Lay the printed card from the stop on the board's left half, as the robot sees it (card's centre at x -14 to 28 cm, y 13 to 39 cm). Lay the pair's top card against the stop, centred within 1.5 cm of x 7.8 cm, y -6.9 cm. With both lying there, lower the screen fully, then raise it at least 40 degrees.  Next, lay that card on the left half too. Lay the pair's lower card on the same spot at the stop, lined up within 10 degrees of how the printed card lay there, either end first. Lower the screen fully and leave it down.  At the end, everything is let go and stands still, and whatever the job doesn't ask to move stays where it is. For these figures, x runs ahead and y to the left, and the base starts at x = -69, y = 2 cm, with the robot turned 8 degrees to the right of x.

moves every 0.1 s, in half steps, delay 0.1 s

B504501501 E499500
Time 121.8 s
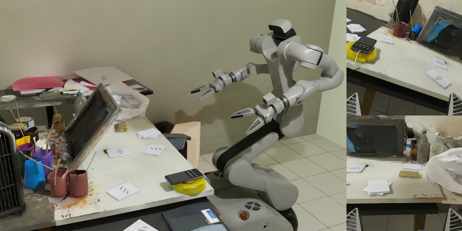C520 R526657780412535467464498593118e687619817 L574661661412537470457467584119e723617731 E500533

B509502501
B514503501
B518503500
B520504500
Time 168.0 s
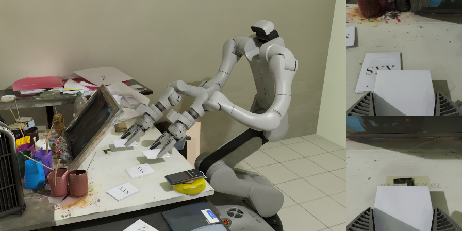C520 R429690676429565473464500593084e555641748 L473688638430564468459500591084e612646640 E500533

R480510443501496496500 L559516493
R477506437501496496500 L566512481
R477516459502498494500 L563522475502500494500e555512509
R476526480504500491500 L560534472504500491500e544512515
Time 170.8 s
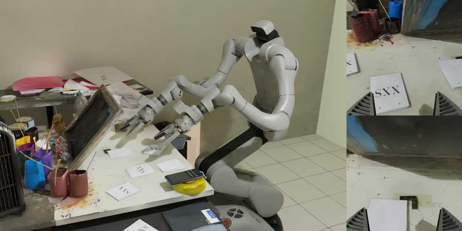C520 R430677676427558465456500590099e553646758 L475672635420557479475501597082e620645636 E500533

R513478537498496506500 L448442512499516508494e471450448
R509488525e501514535 L467462508498510506500e483456455
R509488527 L467458498498510506494
R508478533500498504500 L456450508500514506494
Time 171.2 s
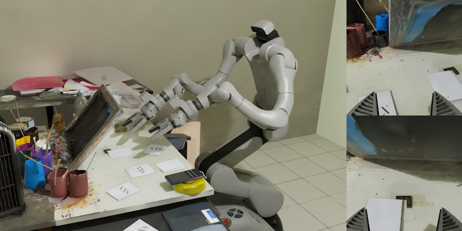C520 R433673681426556462455500589099e555649764 L467664638417553486485501599073e616638629 E500533

R513474537498496506500 L449440510501516509494
R509488525 L466458504500510506500
R509488525499498502505 L467458498498508506494
R512480530499498504505 L456450508499512508494e475454471
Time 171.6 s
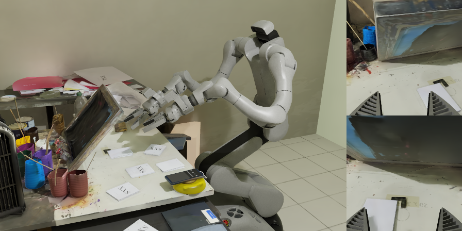C520 R435669686425553460453500588100e556652770 L460655641414550495494500600064e611632624 E500533

R514476536498496506500e500510549 L448436506498514510494e471448469
R510488523e494506543 L467452498500508506495
R503484531 L472450495500504504494
R508476533499498504500 L467442502500506504494
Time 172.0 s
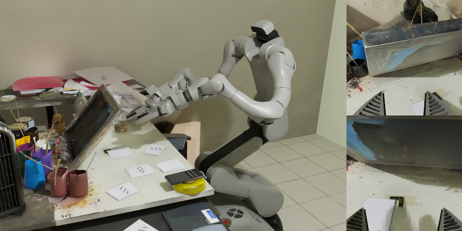C520 R438665691425551458451500587103e556653777 L452646643412547501502501600054e607625620 E500533

R513474537498496506500e503506548 L462432509500508504494
R509488525 L476454506501506503494
R504484527499500504500 L481450503502504501494e476466490
R509474532499498504500 L481442505500502500494e468460489
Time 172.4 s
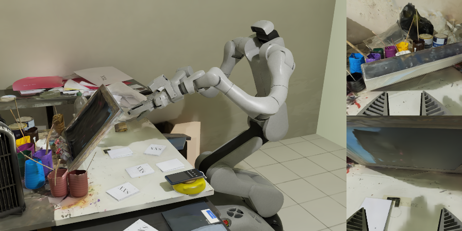C520 R440661697425549456449500586103e557654784 L447636644411545505506500600043e601619619 E500533

R513474533499496504500e499498551 L477428498499500502494
R508486523e497496546 L484450502499500502494
R501486526499500504500 L486460503500500500494
R503484520 L487464506501502498494e482464491
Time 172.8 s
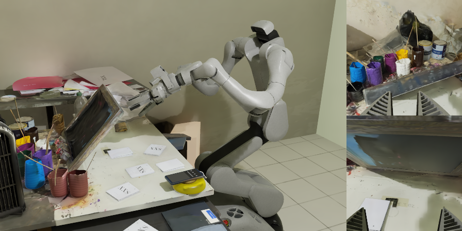C520 R442657702425547454447500585103e557654791 L443625644410544505506501600033e596613618 E500533

R506486517499500504500 L490462505502502501494e488460487
R505488515e498494533 L490460494501500503494
R504490512e495492535 L491470496501500503494
R500490511499498502500 L493480502
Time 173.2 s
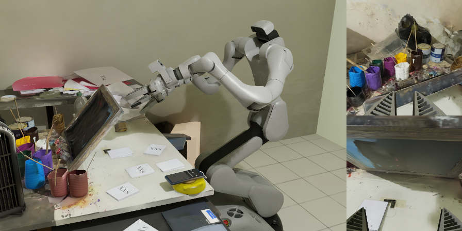C520 R443655705424546453447500585103e557653796 L442619644410544505507501600022e593607617 E500533

R500492504 L496486505e497474492
R500492506 L496488505e497470490
R500492506 L494478493
R502492507 L494482498
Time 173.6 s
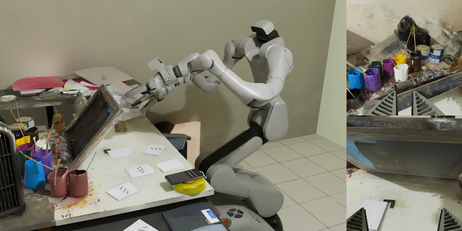C520 R444654706425545452446500584103e557652799 L441617645411544506507501600020e592603615 E500533

R502494507499500502500 L495486502
R500496504e501496520 L497492503e498478493
R499496504e498496516 L499498504e500480494
L498490493
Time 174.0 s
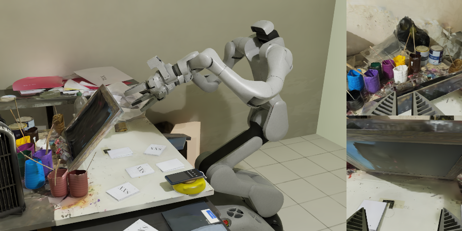C520 R444653708425545452446500584103e557652801 L440615645411545506507501600020e592601615 E500533

L499494497
R499496497
hold
hold
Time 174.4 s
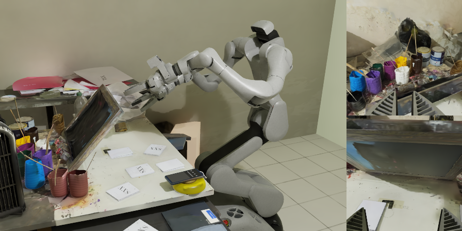C520 R444653708424545452446500584103e557652802 L440615644410544506507501600020e592600615 E500533

hold
hold
L470506501
L442512501
L439504497
